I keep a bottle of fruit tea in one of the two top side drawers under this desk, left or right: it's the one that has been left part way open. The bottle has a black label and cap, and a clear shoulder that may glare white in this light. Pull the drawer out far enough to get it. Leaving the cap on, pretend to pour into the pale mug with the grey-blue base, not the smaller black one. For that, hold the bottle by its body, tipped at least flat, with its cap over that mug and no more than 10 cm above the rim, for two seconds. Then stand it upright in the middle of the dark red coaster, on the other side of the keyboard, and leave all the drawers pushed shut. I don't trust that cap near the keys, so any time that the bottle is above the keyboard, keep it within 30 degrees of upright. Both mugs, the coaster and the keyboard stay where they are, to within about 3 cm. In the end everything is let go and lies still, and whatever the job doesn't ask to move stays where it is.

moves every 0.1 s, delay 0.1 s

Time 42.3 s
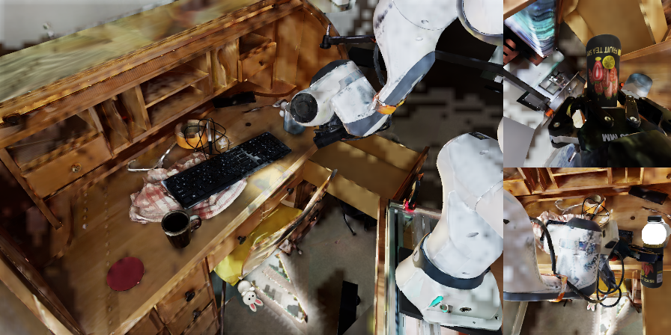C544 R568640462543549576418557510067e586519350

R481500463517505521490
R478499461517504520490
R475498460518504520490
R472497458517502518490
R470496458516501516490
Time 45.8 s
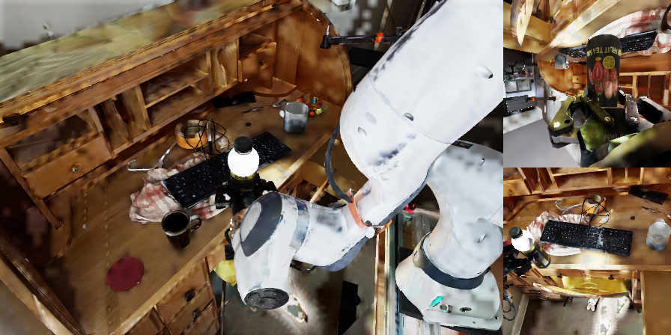C544 R495636381485524596401498485067e576523321

R477513467499494497490
R474514463499493497490
R479513470499494497490
R478514469499494496490
R477514467499493496490
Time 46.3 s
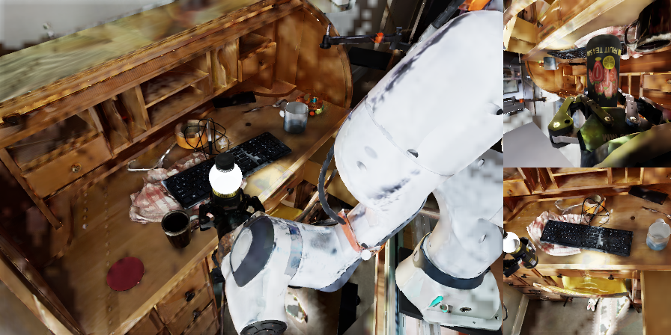C544 R485638370476524594403497476067e573526315

R473514463499492496490
R479512469499493495490
R477513469499493495490
R476513468500492495490
R473513466500491495490
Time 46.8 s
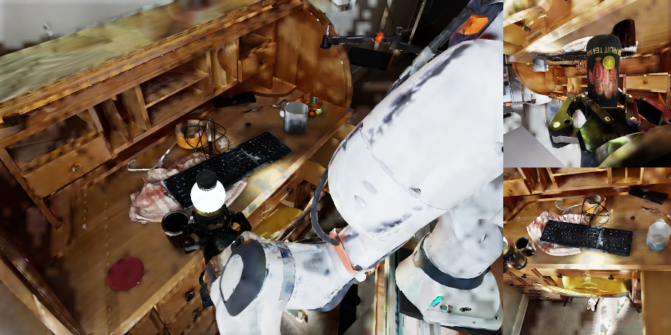C544 R476640358467524591406496467067e570529310

R477512470500492495490
R478512473500492495490
R481511476501493495490e495511483
R483510479501494495490e496510485
R485509481501494495490
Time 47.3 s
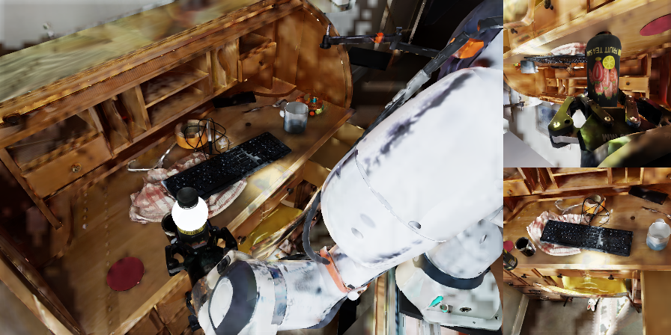C544 R468642348459525588409496459067e568532306

R488509485501495495490
R490508488500496495490
R492507491500496495490
R492507491500496495490
R493507491501496496490
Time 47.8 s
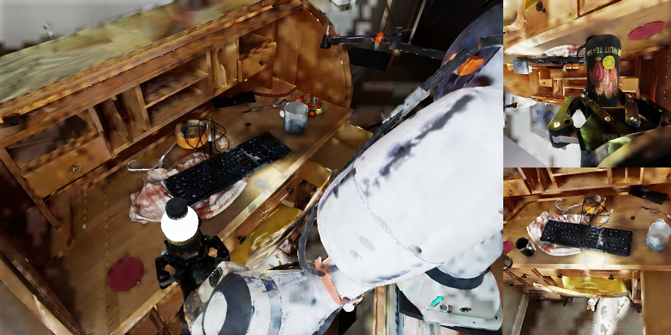C544 R464643343456525586411496455067e567534303

R493507491501496496490
R495508492501497495490
R497508494501498495490
R499507496500498495490
R500507497500498495490
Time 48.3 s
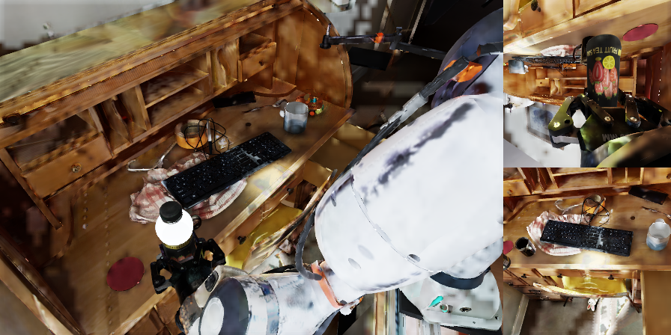C544 R461643341454524585412496453067e567535302

R501507497500498495490
R501506497500498495490
R501505498500499496490
R502504499
R502502500
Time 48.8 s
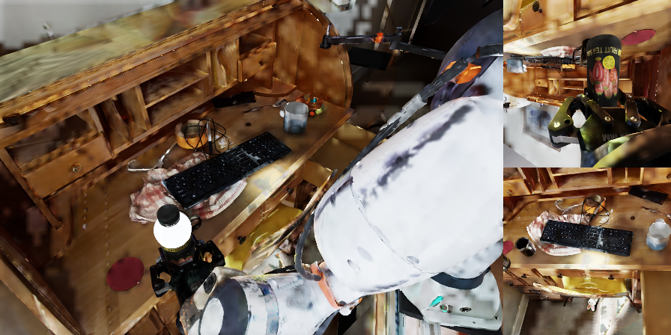C544 R461645340453526584412499452067e567535302

R502501501
R502500501
R502500501
R502501500
R502501500
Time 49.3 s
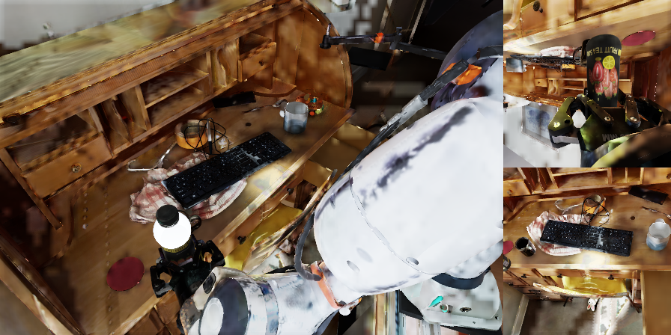C544 R461645341453526584413500451067e567535301

hold
hold
hold
hold
R487501503500499500490
R474503505500498500490
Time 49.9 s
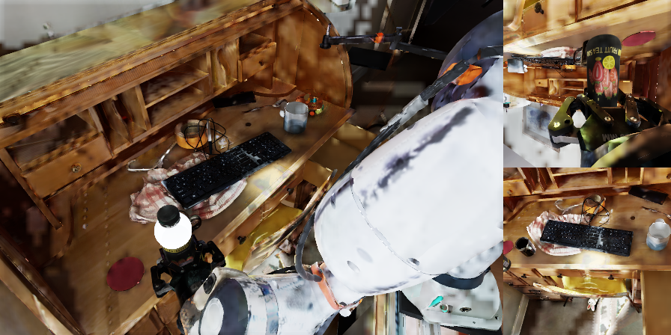C544 R461645340454526585412500452067e566536301

R460504507501496501490
R449505508501495501490
R443506509501494501490
R453506507502495501490
R452506506502495501490
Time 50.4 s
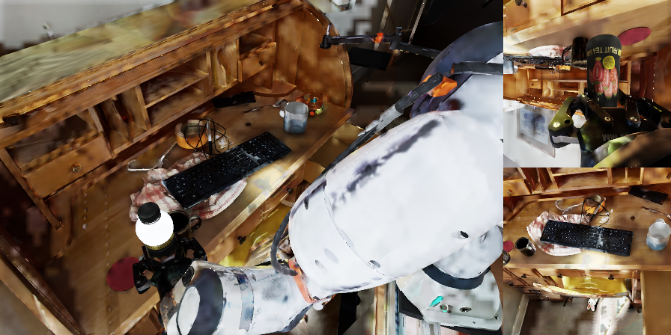C544 R450646343451527583414500449067e562540300

R450507505502494501490
R445507505501494500490
R453506505501495500490
R452506507502495500490
R450508507502494501490
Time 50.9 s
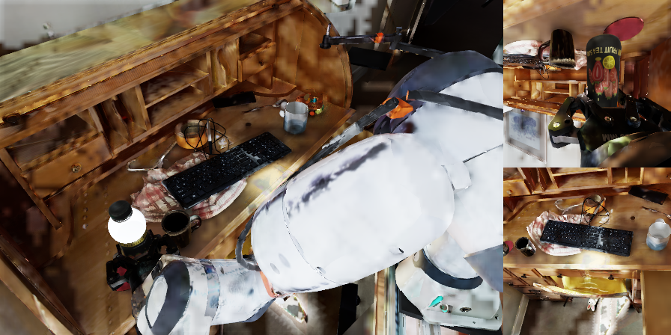C544 R435648345448527581416500446067e554547300

R446509506502494501490
R452518506501494501490
R459527505501495501490
R472531503501496500490
R482532500501497500490
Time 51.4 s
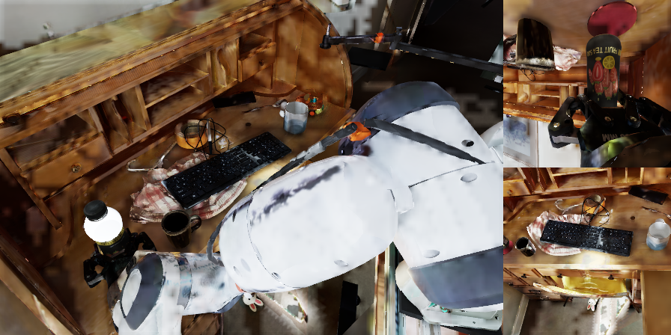C544 R421652347444527578419500442067e547556301

R488529498
R491526498
R493518499
R494513500
R495513499498499502490
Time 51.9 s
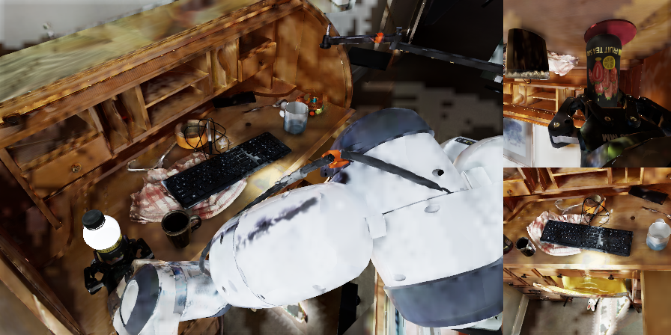C544 R419658347443526578420503441067e544562300

R495513499498499502490
R495513499498499502521
R495513499498499502521
R496513499498499502521
R497511499498499502514
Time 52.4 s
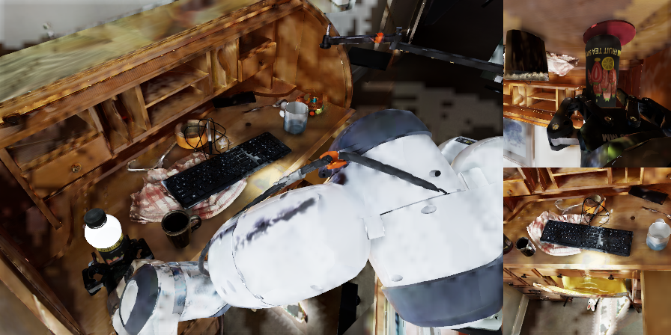C544 R418659347443526578420502441078e543563300

R498506500499500501505
R498500501
R499496501
R500496500
R502497500
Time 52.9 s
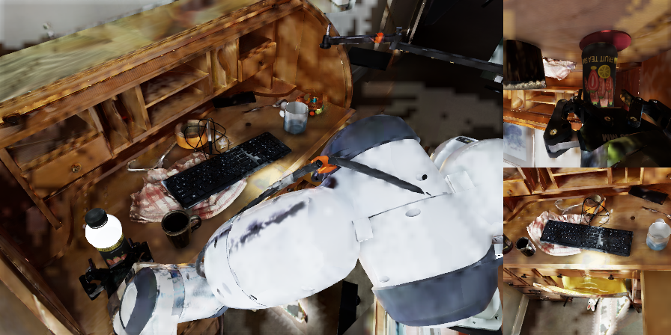C544 R417662347442526577420500440088e542565301

R503498500
R503498500
R503498500
R510494491
R517491482
R525486472
R532483465
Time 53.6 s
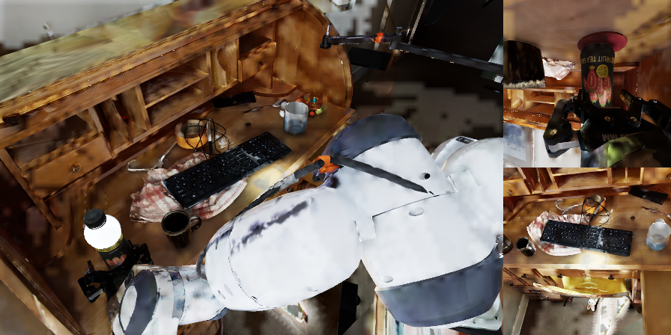C544 R417662345442526577420500440088e543564300

R534482465
R530485476
R529488483
R526490489499503499500
R524492491499503500500
